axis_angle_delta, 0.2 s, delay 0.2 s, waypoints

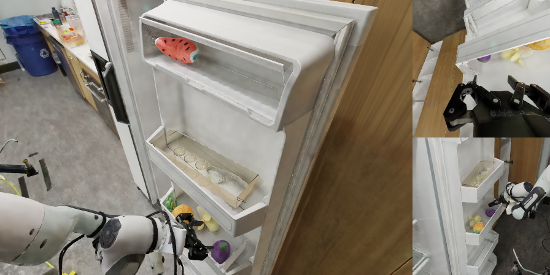R 667 -109 146, 70 -18 -69, 31 95 6, 86. Camera 438 -421 915, 47 60 -65, 77 -64 -3

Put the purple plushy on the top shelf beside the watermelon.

position: 2.9 0.7 -4.0; rotation: -0.73 0.63 0.27 11.9; gripper: 8.6
